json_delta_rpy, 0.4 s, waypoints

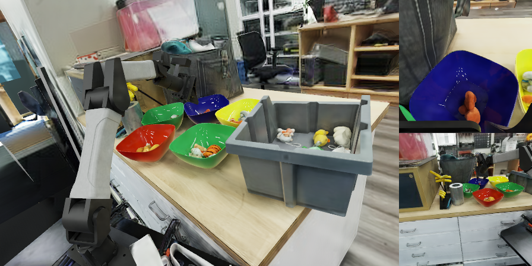R 611 106 129, 78 -21 -60, -30 -95 -6, 58. Camera -103 -418 437, 71 52 -46, 48 -85 -22

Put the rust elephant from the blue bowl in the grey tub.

{"arm": {"position": {"x": 41.9, "y": -12.3, "z": -22.2}, "rotation": {"roll": -2.9, "pitch": -0.6, "yaw": 5.8}, "grip": 0.61}}
